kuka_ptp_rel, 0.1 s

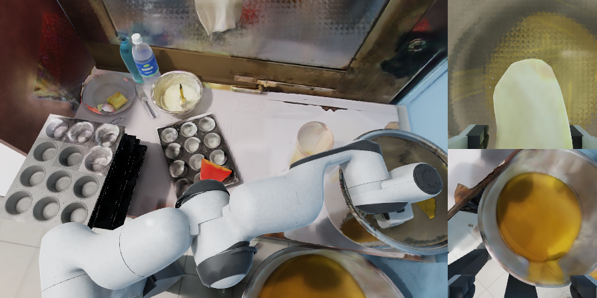R joints 0 -38 1 -159 0 121 45, 330 -216 316, 0 -2 -100, 1 -100 2, 78. L joints -16 64 -13 -46 20 113 40, 759 -73 162, 11 6 -99, -40 -91 -11, 60. Camera 274 45 966, 26 33 -91, 79 -62 0

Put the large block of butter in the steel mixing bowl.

L: PTP_REL {A1 -0.05, A2 0.46, A3 -0.15, A4 0.65, A5 -0.16, A6 -1.32, A7 0.23}
L: GRIP(56.3)
